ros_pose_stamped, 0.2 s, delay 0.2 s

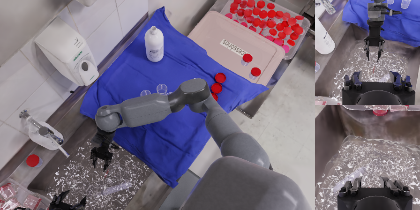R 454 56 240, -15 56 -82, 96 26 0, 44. L 405 171 463, 19 -50 -85, -94 -34 0, 68. Camera 148 26 1498, 21 -28 -94, -80 -60 0
right_pose: {position: {x: 0.4535, y: 0.0561, z: 0.2402}, orientation: {x: -0.578, y: -0.758, z: -0.185, w: 0.239}}
right_gripper: {position: 0.0437}
left_pose: {position: {x: 0.4050, y: 0.1713, z: 0.4628}, orientation: {x: 0.787, y: -0.551, z: 0.228, w: 0.157}}
left_gripper: {position: 0.0676}

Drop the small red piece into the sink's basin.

right_pose: {position: {x: 0.4530, y: 0.0550, z: 0.2652}, orientation: {x: -0.579, y: -0.757, z: -0.183, w: 0.241}}
right_gripper: {position: 0.0451}
left_pose: {position: {x: 0.4049, y: 0.1710, z: 0.4629}, orientation: {x: 0.786, y: -0.552, z: 0.229, w: 0.157}}
left_gripper: {position: 0.0685}
